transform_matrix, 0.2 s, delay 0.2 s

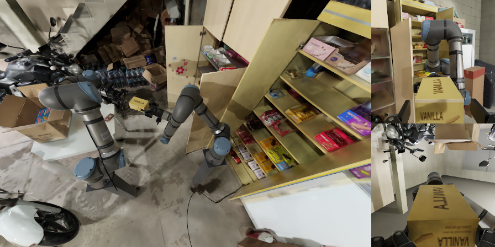R 434 99 432, 45 86 22, -88 47 -2, 79. L 489 201 470, -47 -88 -4, -88 47 -2, 88. Camera -324 -13 1188, 57 -20 -80, -21 -97 10
right matrix: 0.115 -0.884 0.453 0.434 0.185 0.467 0.865 0.099 -0.976 -0.016 0.217 0.432; gripper: 0.079
left matrix: -0.030 -0.881 -0.472 0.489 -0.024 0.473 -0.881 0.201 0.999 -0.015 -0.036 0.470; gripper: 0.088

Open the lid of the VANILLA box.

right matrix: 0.115 -0.884 0.453 0.434 0.185 0.467 0.865 0.099 -0.976 -0.015 0.217 0.432; gripper: 0.062
left matrix: -0.039 -0.879 -0.476 0.470 -0.024 0.477 -0.879 0.168 0.999 -0.023 -0.039 0.468
